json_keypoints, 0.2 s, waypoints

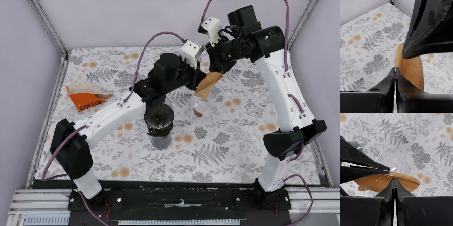R 363 -115 329, 42 52 -74, 78 -63 -1, 1. L 358 -88 300, 61 -76 -22, -75 -65 16, 0. Camera -160 11 953, 49 2 -87, 0 -100 -2
{"right": {"points": [312.2, -177.2, 418.1, 354.6, -108.2, 329.0, 370.4, -121.1, 328.8]}, "left": {"points": [285.2, 2.9, 326.1, 350.9, -94.9, 301.2, 365.8, -82.0, 298.0]}}

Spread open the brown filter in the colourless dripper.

{"right": {"points": [312.9, -176.6, 416.6, 355.6, -107.3, 327.8, 371.5, -120.2, 327.7]}, "left": {"points": [285.2, 2.1, 327.0, 350.8, -95.7, 301.9, 365.7, -82.8, 298.6]}}
